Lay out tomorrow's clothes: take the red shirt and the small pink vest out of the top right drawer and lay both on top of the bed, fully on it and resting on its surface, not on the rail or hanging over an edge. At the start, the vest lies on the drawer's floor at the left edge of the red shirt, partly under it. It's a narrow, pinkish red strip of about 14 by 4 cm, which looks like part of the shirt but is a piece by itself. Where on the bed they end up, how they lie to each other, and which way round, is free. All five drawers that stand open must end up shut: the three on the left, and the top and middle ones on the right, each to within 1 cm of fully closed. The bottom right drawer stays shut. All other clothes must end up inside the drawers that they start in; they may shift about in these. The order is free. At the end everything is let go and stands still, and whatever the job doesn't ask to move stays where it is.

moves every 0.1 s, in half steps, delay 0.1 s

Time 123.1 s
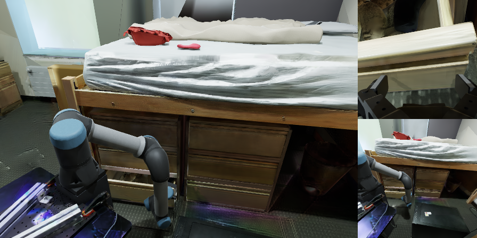C529 R478819533491578562595525482085

R501506544
R501506542503502504500
R501506542
R501506544
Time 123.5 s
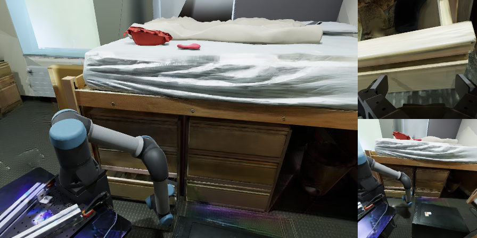C529 R479819539491577563595526482085

R501506544502502502500
R501506544
R501506542
R500506540
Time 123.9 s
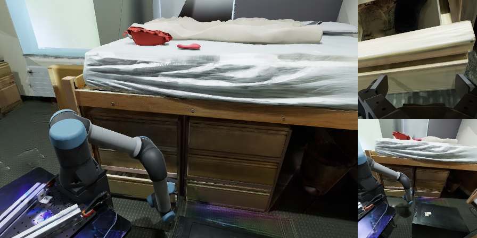C529 R480819545491576564595526482085

R499506533502500502500
R501506528
R500506526
R500506524
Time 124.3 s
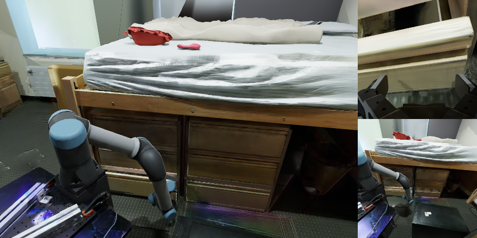C529 R481819549491576565595526482085

R498506523
R497506521
R497506519500502502500
R497508517
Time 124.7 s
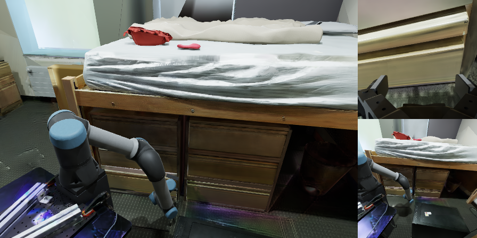C529 R481819553491575565595526482085

R498508514
R498508512
R498508511
R498506511
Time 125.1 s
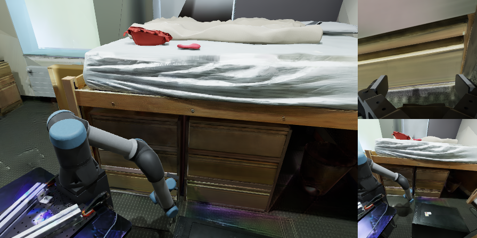C529 R482819555491575566595527482085

R495506509
R495506507
R495506505
R497508505
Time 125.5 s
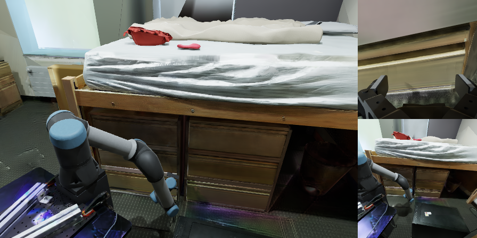C529 R482819557492575566595527482085

R496508503500500500500
R496508503
R496508503
R494508503
